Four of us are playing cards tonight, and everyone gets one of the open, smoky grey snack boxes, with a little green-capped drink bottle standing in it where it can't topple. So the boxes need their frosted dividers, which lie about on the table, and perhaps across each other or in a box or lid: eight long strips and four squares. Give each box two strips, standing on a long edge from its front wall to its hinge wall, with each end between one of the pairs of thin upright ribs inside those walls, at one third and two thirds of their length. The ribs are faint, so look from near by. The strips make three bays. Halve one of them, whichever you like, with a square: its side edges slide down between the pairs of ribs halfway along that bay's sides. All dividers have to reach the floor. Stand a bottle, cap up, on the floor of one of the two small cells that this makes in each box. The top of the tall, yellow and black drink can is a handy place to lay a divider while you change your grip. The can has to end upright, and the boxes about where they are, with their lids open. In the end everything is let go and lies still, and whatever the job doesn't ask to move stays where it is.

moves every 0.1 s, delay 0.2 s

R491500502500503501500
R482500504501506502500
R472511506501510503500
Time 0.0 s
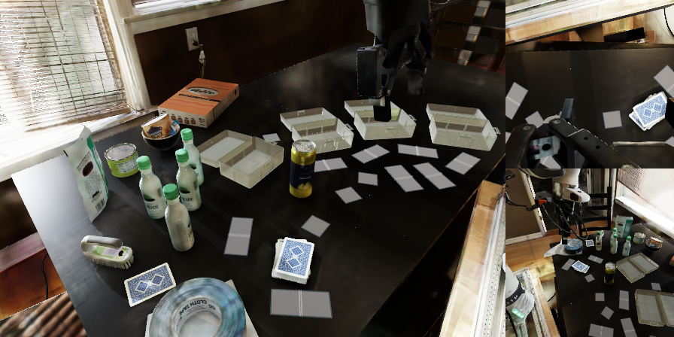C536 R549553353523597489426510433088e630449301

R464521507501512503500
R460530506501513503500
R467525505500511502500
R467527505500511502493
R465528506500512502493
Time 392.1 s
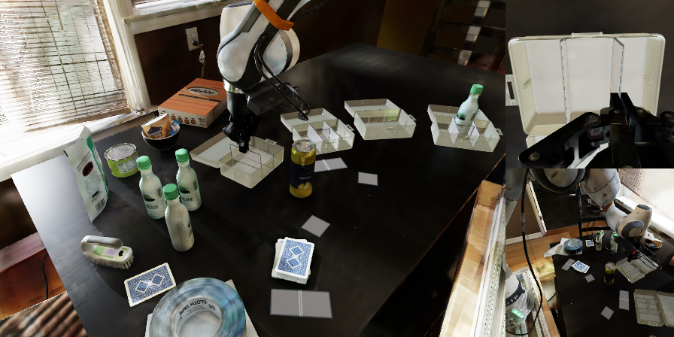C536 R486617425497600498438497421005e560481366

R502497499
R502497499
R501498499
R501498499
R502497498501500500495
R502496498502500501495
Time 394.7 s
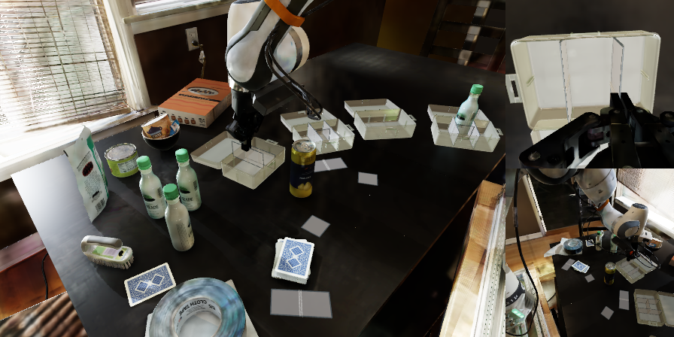C536 R488614424494600502438498421005e563476364

R498501501
R499501501
R499501501
R499501502
R500501502500498500495
R500501502
R500501502500497500495
R501501502500496500495
R501501502500495500495
R501501502500496501495
R501501502499497501495
R501501502
R501501502
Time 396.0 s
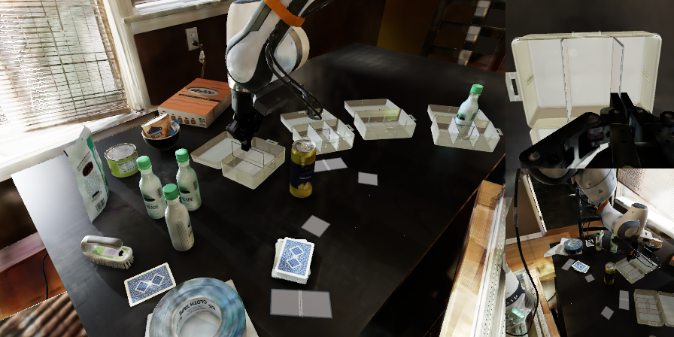C536 R488614424494600502440498420005e563476364

R501501502
hold
hold
R498501499
R498501499
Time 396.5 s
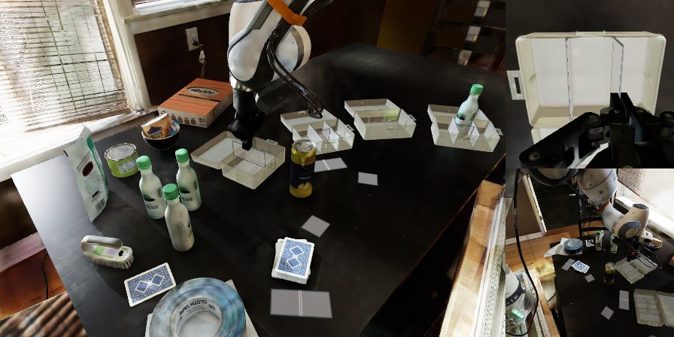C536 R489614425493600502442497419005e563476365

R498501499
hold
hold
hold
hold
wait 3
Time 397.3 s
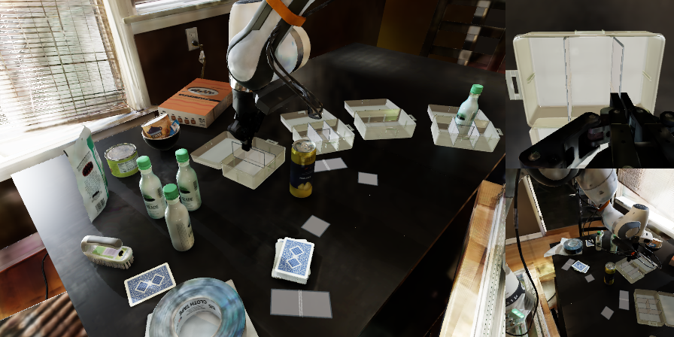C536 R488614425493600501442497419005e563477365

R500501500
R500503500
R500503500
R500502500
hold
hold
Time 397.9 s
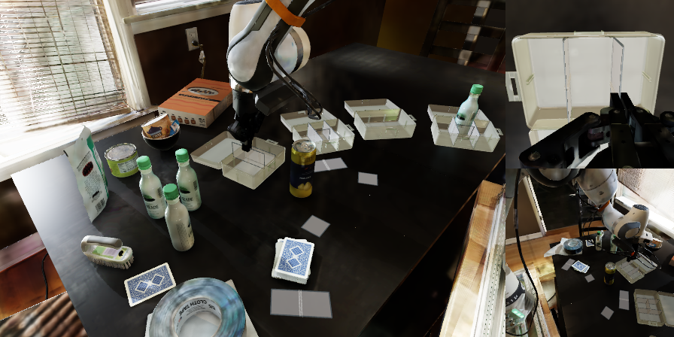C536 R488615424493600501441497419005e563477365

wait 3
R500501500
hold
R500502500
R500502500
R500502500
R500502500
R500502500
R500502501
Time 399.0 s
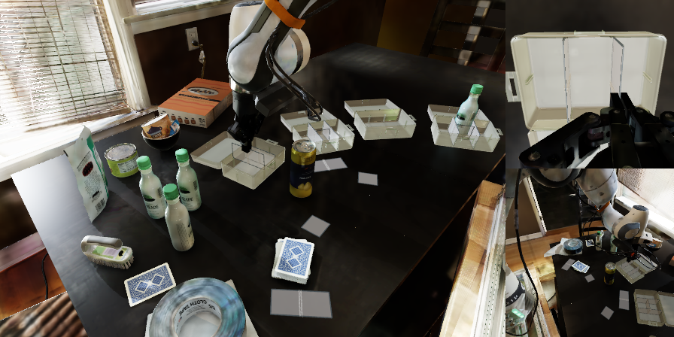C536 R488616424493600501442497419005e563477365

R500502501
R500503501
R500503501
R500504501
R501504501
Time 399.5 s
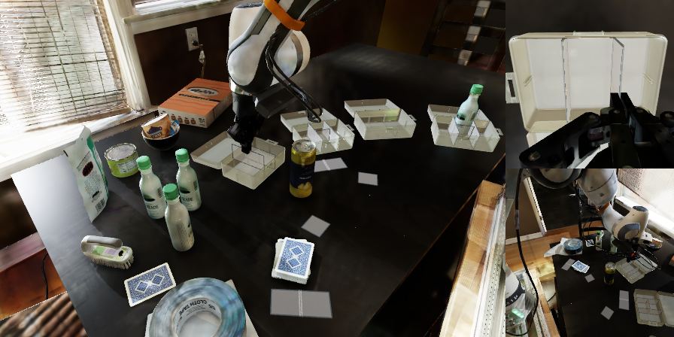C536 R488616424493600501442497419005e563478366

R501505501
R501504501
R500502501
hold
hold
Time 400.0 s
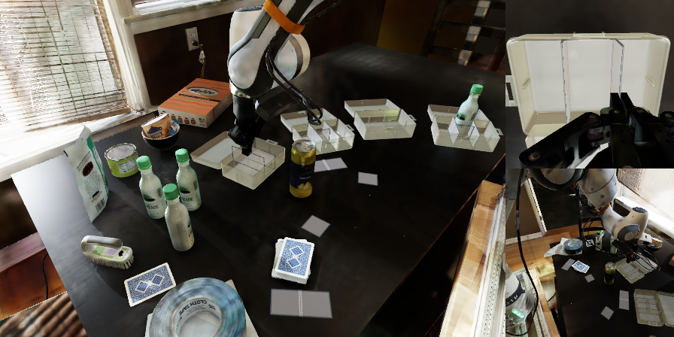C536 R488618424493600501442497419005e562479366

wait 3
R501503501
R501507501
R501510501
R501512501
R500510501
R500509501
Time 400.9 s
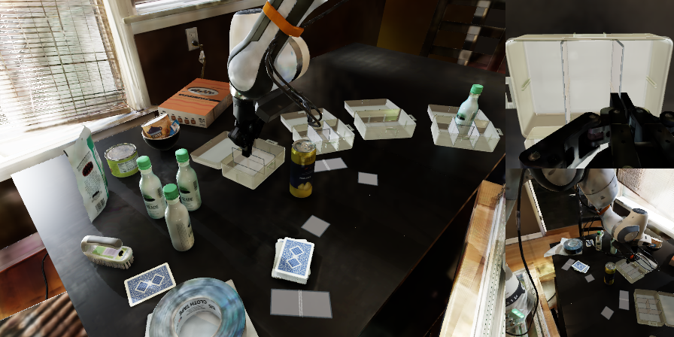C536 R488620424493600501442497419005e562480366

R500509501
R500506502
R500506502
R500506502
R500505501
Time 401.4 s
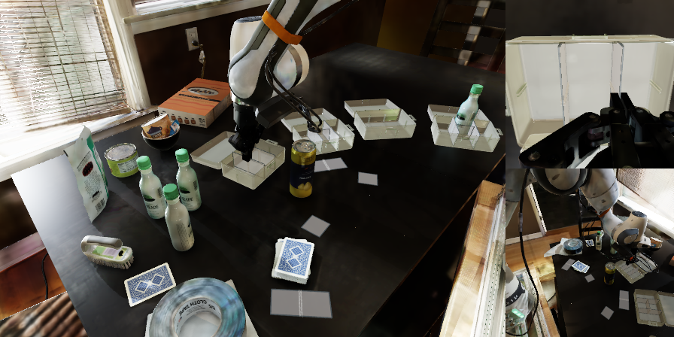C536 R488623424493600501441496419005e561482367

R501505501
R501504500
R501504500
R501504500
R501504500
R501504500
R501504500
R502504500
R502504500
R502504500
R502504500
R502504500
R502504500500499499523
R502504500500499499523
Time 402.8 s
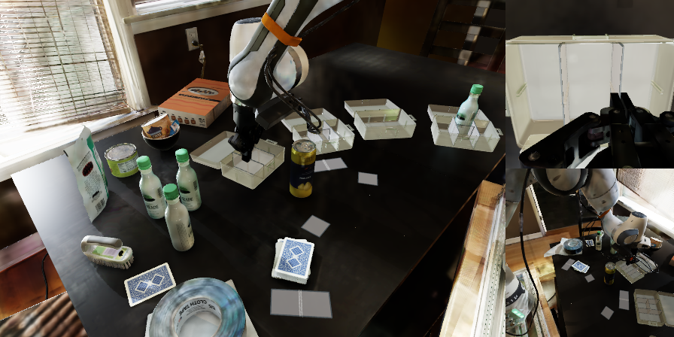C536 R488623425492600501442497419005e560482368

R501504500500500499522
R499499501501500500513
R497493502
R498490502
R499491501
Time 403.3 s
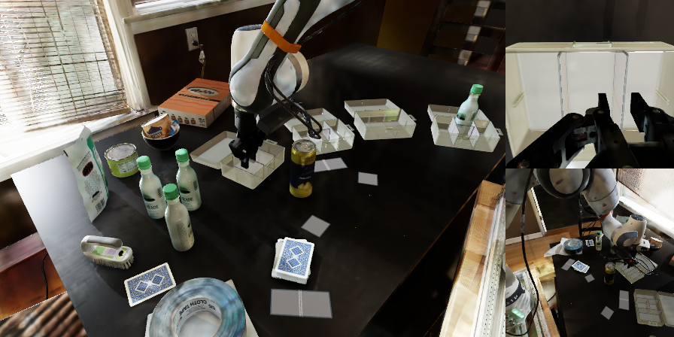C536 R489627424493600501442497419028e560484368

R502493500
R503494499
R504496498
R504498497
R505499496
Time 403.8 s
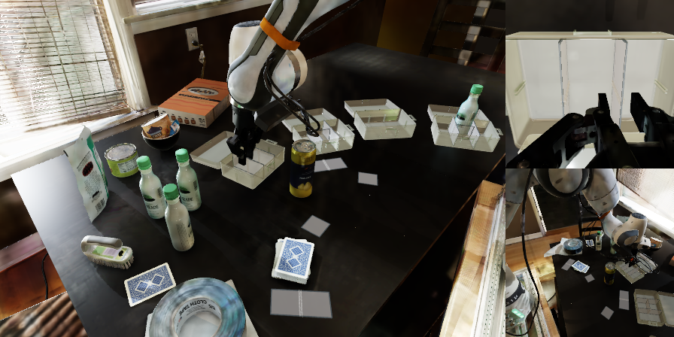C536 R487625425492600502442497418028e560483368

R505497495
R504494496
R503485497
R502477498
R510470501499499499500
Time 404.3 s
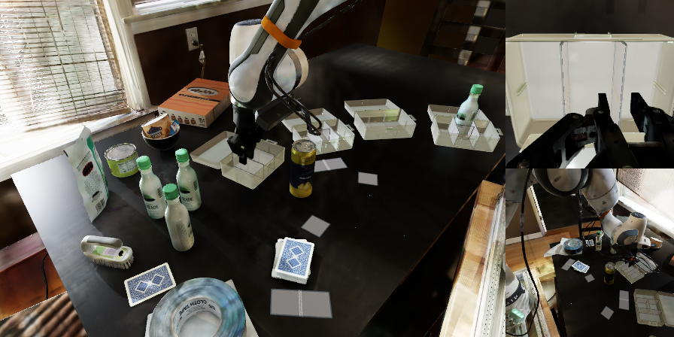C536 R488624425492600502442498418028e560482367

R518466503499498498500
R532475508498496498506
R543484511498495498506
R550493514498494499500
R552499514498493499500
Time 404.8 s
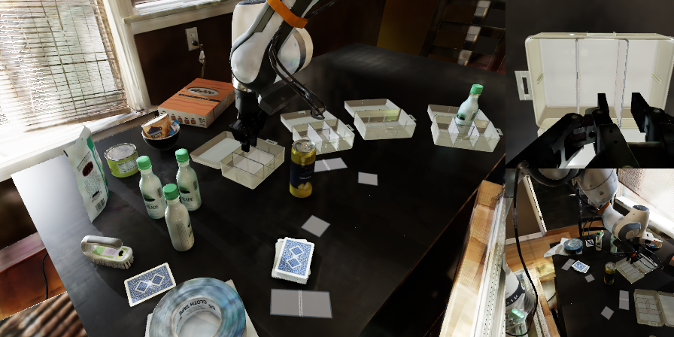C536 R491614427493600503443499418032e564476365

R550500514498493499500
R546499514498492500500
R544498513499492500508
R543498512499492501508
R543498511499492501506
